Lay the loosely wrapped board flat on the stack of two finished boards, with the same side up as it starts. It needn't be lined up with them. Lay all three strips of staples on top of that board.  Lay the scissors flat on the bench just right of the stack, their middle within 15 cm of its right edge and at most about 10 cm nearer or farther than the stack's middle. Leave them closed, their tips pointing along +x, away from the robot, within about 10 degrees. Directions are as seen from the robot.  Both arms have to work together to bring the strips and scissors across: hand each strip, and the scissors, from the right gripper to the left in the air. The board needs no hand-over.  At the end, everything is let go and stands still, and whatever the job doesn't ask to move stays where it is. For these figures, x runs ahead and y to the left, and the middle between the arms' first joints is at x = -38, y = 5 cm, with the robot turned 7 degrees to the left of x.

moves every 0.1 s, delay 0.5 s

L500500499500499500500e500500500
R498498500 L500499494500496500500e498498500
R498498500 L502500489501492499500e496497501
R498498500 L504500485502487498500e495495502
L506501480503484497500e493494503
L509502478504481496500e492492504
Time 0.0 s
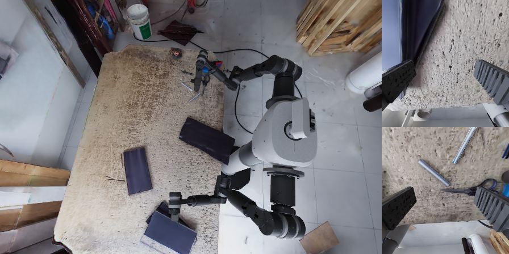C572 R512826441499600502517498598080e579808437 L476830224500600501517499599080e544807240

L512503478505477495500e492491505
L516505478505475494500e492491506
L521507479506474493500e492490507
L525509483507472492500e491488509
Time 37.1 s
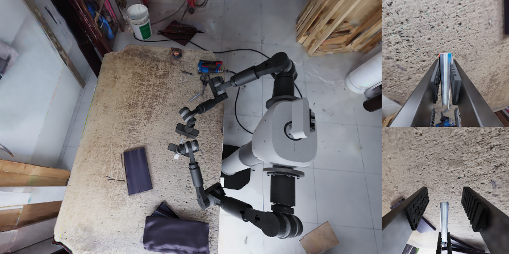C572 R486821339482598498593517467045e549783402 L472822308488598514407484534012e519790232

L470512390499496495490e504504464
L479511387500496495490e506503463
L489510387501496495490e506502464
L499509390502496495490e507501466
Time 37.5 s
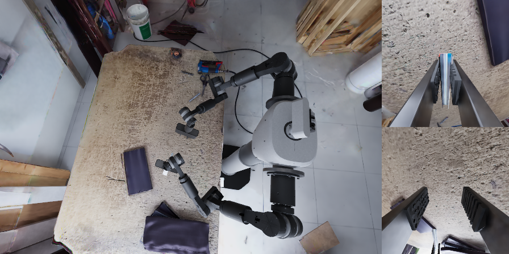C572 R486821339482598498593517467045e549783402 L454825276491599509406489531012e519792221

L507507397503496496490e508500468
L513506408504497497490e508500471
L517505418504498498490e507499474
L518503432504498498490e507499478
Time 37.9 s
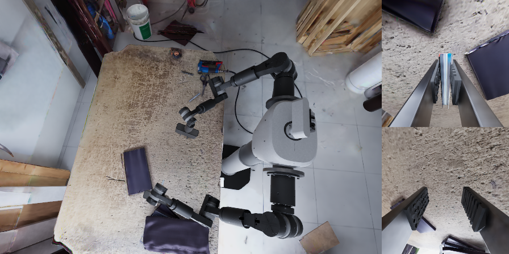C572 R486821339482598498593517467045e549783402 L444830229498600508404496529012e521793206

L517502447504498499490e505498483
L513501463503499500490e504500488
L508501479e503500493
L503500492e501500497
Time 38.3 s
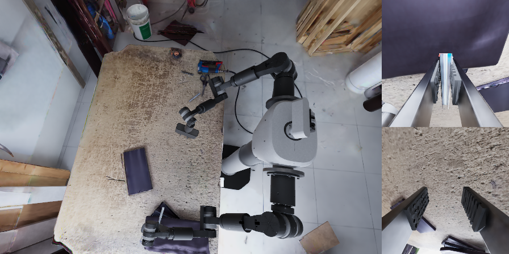C572 R486821339482598498593517467045e549783402 L448833189503599513404499526012e524793195

L501500498
hold
hold
hold
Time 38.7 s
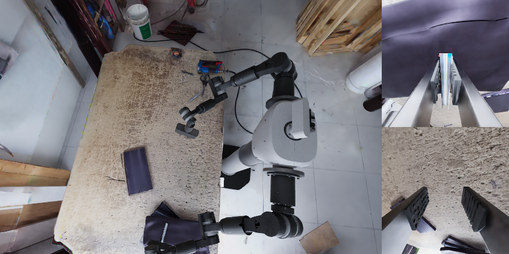C572 R486821339482598498593517467045e549783402 L453834173504598517403499525012e526792189

L500505500
L500509500
L501509500
L501508500
L500508500
L500506500
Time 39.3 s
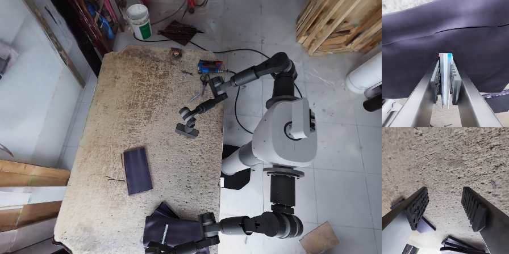C572 R486821339482598498593517467045e549783402 L454834172504598517403499525012e526793188

L501502500500500500516
L500500500500500500516
L500500500500500500508
L500499500
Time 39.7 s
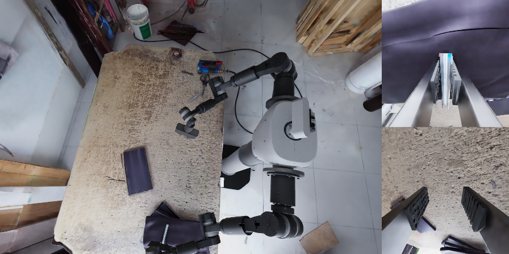C572 R486821339482598498593517467045e549783402 L454838172504598517403500525012e527794188

L500495500500500500505
L500492500500500500505
L499490500500500500507
L499490500500500500506
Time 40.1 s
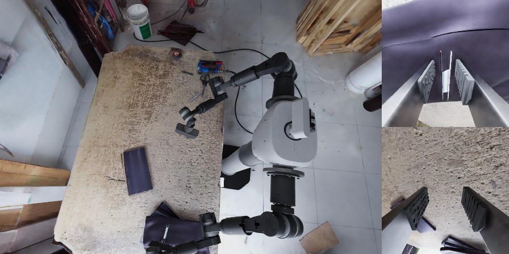C572 R486821339482598498593517467045e549783402 L454839172504598517403500525028e527794188

L500490500500500500507
L500490500500500500506
L499494500
L499498500
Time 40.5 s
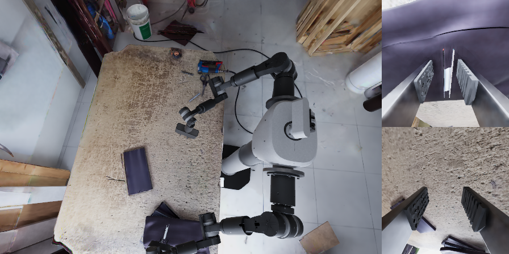C572 R486821339482598498593517467045e549783402 L455837172505598517403501525037e527794188

hold
hold
hold
hold
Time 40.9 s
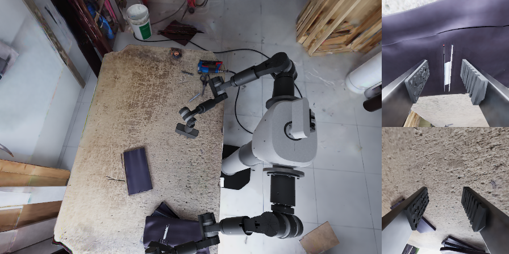C572 R486821339482598498593517467045e549783402 L455834172505598517403501525044e526793188

R498500503499501500500e501501501
R492502513498505499500e502503504
R485505528497511498500e503506509
R479508543496516497500e505509513
R476512558496520496500e507512517
R475516573495523496500e509514520
R478520587495526496500e511515524
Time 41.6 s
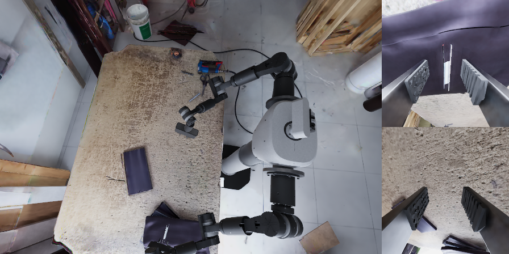C572 R484820341482598497592516464045e549784403 L454833172505598517403500525044e526792188

R484524601496530495500e512515527
R493527611496531494500e513515529
R503529617497531494500e515515531
R514529620498532495500e516514531
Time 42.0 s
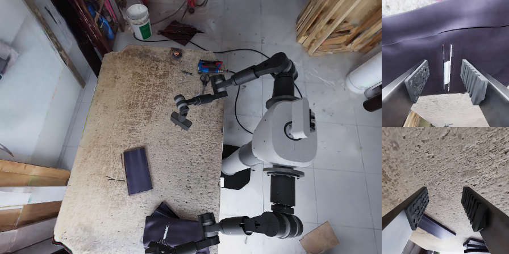C572 R474824364485599495579509439045e552788409 L454833172505598517403500525044e526792188

R525528619499532495500e517513531
R535526615499530495500e517511531
R541522606500527495500e517509530
R544519594500525496500e516507528
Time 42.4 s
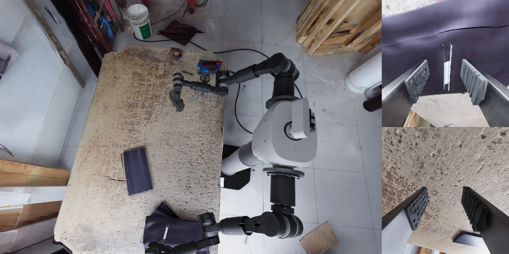C572 R470835410491599496544500410045e557794421 L454833172505598517403500525044e526792188

R543514581501522497500e515506524
R539510565501518497500e512504520
R530506546500513498500e509502515
R518503526500507499500e505501508
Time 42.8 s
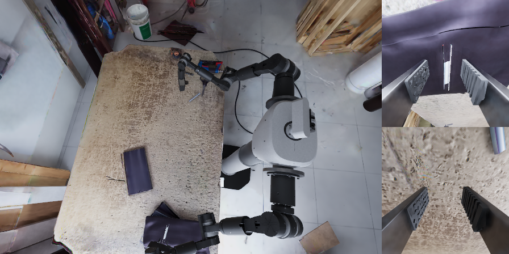C572 R483845458496600498501498400045e564798433 L454833172505598517403500525044e526792188

R507502509e502501503
hold
hold
hold
